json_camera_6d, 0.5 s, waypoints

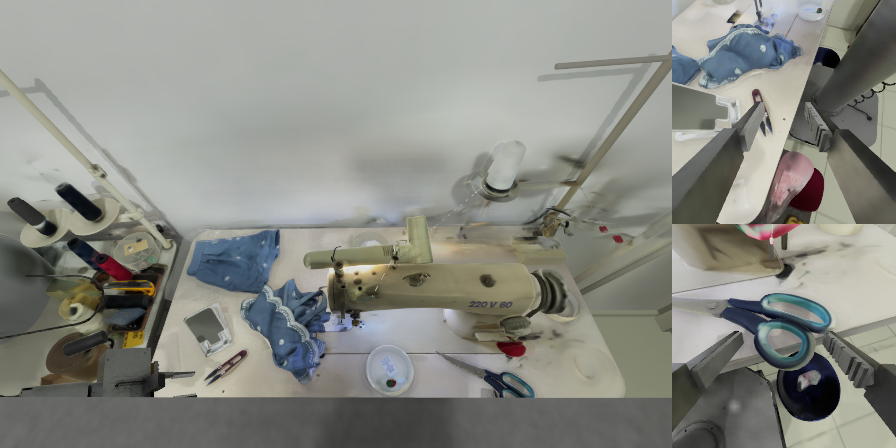R 388 389 695, 25 -18 95, 95 21 -21, 69. L -296 324 641, 69 22 69, 33 75 -57, 37. Base. Camera 823, -4 -60 -80
{"right": {"position": [0.388, 0.389, 0.695], "rotation": [0.162, -0.961, -0.223, 0.955, 0.209, -0.210], "gripper": 0.069}, "left": {"position": [-0.296, 0.324, 0.641], "rotation": [0.643, -0.622, -0.448, 0.328, 0.751, -0.573], "gripper": 0.037}, "base": [0.000, 0.000, 0.000]}

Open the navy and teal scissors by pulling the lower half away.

{"right": {"position": [0.389, 0.390, 0.696], "rotation": [0.161, -0.961, -0.223, 0.955, 0.209, -0.212], "gripper": 0.069}, "left": {"position": [-0.296, 0.324, 0.641], "rotation": [0.643, -0.622, -0.448, 0.328, 0.751, -0.573], "gripper": 0.036}, "base": [0.000, 0.000, 0.000]}
